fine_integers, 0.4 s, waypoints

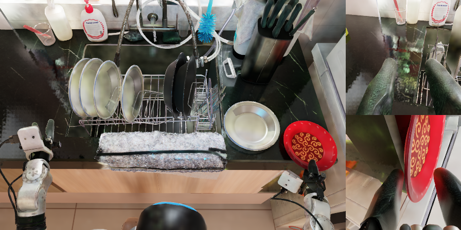R 319 -404 33, 89 -17 -42, 42 -8 91, 30. L 300 412 152, 91 36 -19, 36 -93 -3, 30. Camera -5 -7 864, 48 6 -88, 13 -99 1
31914,-40361,3323,16362,13532,8645,2966,30024,41213,15187,-22128,-3847,-18053,3039

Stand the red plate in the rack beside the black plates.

32869,-40572,2774,16469,13634,8536,3084,30025,41210,15176,-22127,-3855,-18054,3112
